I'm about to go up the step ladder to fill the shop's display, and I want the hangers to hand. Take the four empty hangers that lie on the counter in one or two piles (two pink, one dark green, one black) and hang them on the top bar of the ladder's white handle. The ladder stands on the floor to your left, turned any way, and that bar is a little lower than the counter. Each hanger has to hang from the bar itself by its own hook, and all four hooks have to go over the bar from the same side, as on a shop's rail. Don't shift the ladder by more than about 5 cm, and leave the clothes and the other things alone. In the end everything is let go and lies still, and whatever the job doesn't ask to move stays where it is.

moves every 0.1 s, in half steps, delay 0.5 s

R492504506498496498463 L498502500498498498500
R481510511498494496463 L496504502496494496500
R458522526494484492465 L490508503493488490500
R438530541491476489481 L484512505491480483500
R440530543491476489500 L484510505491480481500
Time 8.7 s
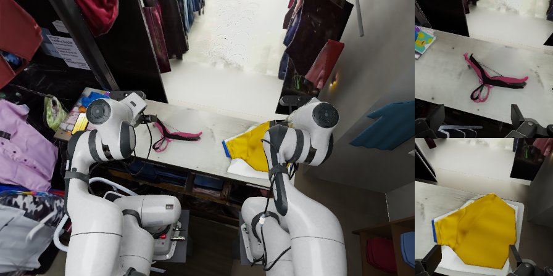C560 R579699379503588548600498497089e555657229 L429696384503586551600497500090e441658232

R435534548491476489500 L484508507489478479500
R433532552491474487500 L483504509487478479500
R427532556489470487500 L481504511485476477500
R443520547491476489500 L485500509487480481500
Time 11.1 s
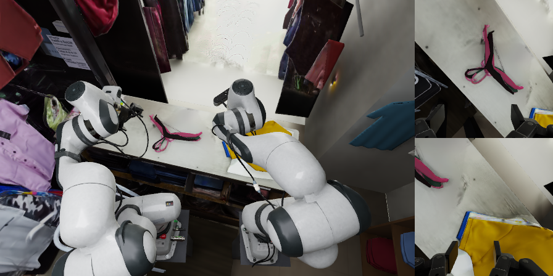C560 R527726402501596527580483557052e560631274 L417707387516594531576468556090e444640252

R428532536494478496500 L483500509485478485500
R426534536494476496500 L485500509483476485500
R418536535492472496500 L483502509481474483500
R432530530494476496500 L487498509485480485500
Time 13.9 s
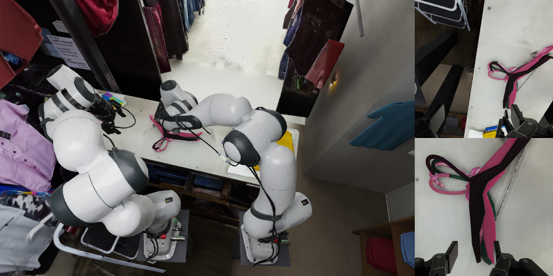C560 R458764416500600503519497598052e536649337 L400719390534594499505499600090e437629291

R494494508 L483500515482478493500
R496494506 L487496511484480493500
R496494504 L489494509484480493500
R496496504 L488494507482478493500
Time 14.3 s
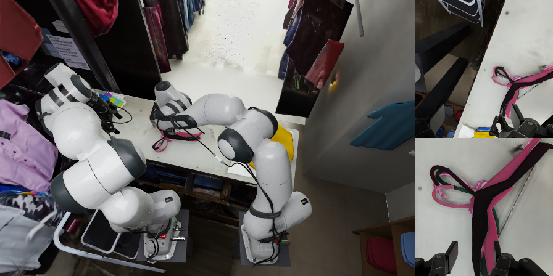C560 R450769416499600500512500599052e532655342 L396722391537592491487514598090e434630299

R496498502 L489494509486484495500
L491494510488486495500
L493494510488488495500
L496492508492490496500
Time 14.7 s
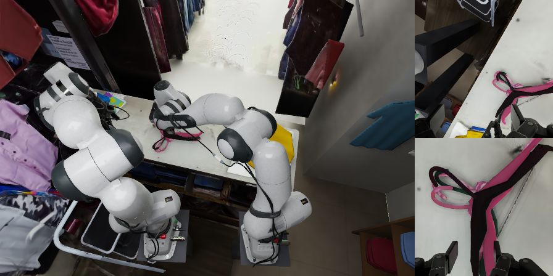C560 R449769417500600500511500599052e531655343 L393724392539591486477524594090e431631307

L498490508494492496500
L498488506496494494500
L500488506496494494500
L502488506498496494500
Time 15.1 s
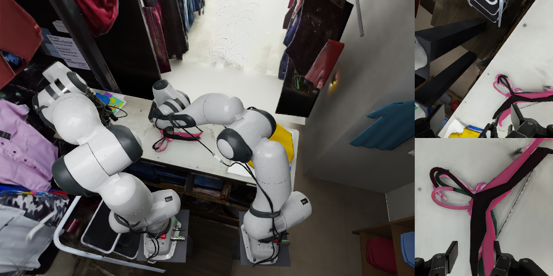C560 R449768417500600500510500600052e531656343 L391725392541590483471530591090e430631310

L502488506498496496500
L502490506
L500494504
hold
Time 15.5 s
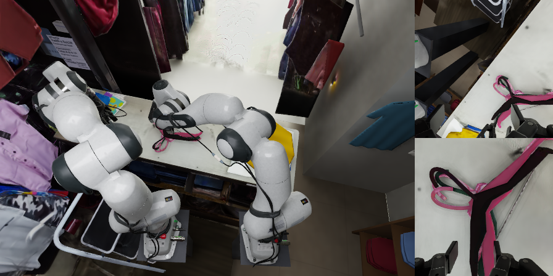C560 R449769417500600500510500600052e531656343 L391725392541589482469532589090e429632312

hold
hold
hold
hold
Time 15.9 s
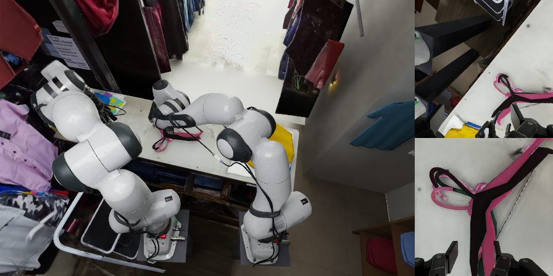C560 R449769417500600500510500600052e531656343 L391724393543588482468533589090e429632312

hold
R500514500
R498530500
R494556498
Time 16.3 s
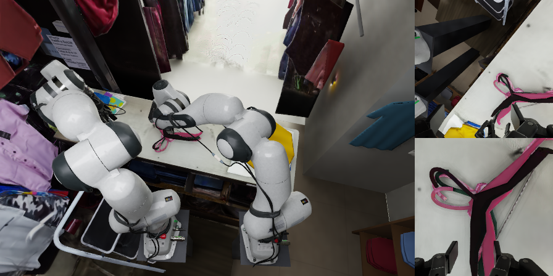C560 R449769417500600500510500600052e531656343 L391724393544588482468534588090e429632313

R492574498
R490570499
R490566501
R490558501
R492550504
R494536506
R494532506
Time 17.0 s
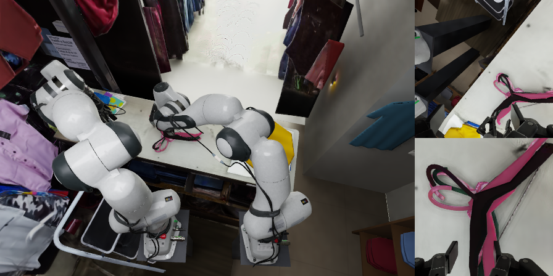C560 R449774417501600499509501600052e530658345 L391724393544588482468534588090e429632313

R494528506504504500500
R494528506506504500500
R496528508506504500500
R496530506504504500500
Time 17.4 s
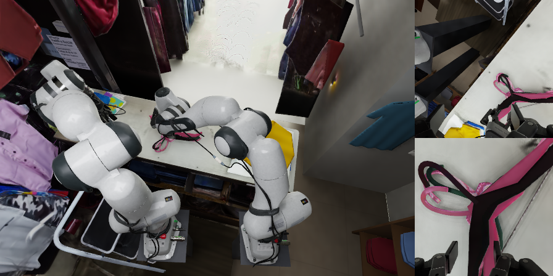C560 R448782416500600498508502600052e529662347 L391724393544588482468534588090e429632313

R496530504504504498500
R496528504504504498500
R496524506506504498500
R494518508506504500500
